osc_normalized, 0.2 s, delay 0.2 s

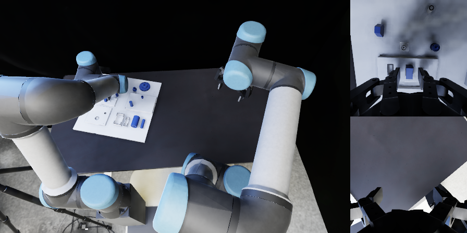R 323 -254 313, 0 0 -100, -69 -73 0, 85. L 526 331 47, 1 0 -100, -22 -98 0, 31. Camera -166 -8 1007, 49 -3 -87, -6 -100 0

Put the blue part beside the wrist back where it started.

[0.000, 0.000, 0.000, 0.000, 0.000, 0.000, -1.00, 0.000, 0.000, 0.000, 0.000, -0.008, -0.002, 0.54]
